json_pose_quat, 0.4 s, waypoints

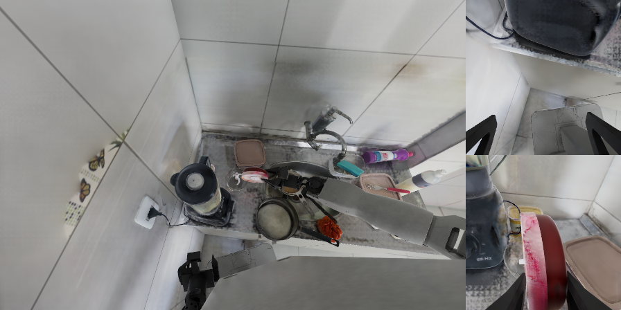R 440 -173 297, 56 79 -24, 82 -55 15, 40. L 189 168 257, 64 -9 -76, -13 -99 1, 89. Base. Head -15 60. Camera 175 43 1035, 48 -12 -87, -26 -97 0
{"right": {"position": [0.440, -0.173, 0.297], "rotation": [0.239, -0.671, -0.412, -0.568], "gripper": 0.040}, "left": {"position": [0.189, 0.168, 0.257], "rotation": [0.028, 0.937, -0.060, 0.344], "gripper": 0.089}, "base": [0.000, 0.000, 0.000], "head": [-0.264, 1.056]}

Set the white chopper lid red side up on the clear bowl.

{"right": {"position": [0.453, -0.149, 0.300], "rotation": [0.134, -0.541, -0.546, -0.625], "gripper": 0.029}, "left": {"position": [0.189, 0.169, 0.256], "rotation": [0.027, 0.936, -0.060, 0.345]}, "head": [-0.264, 1.057]}
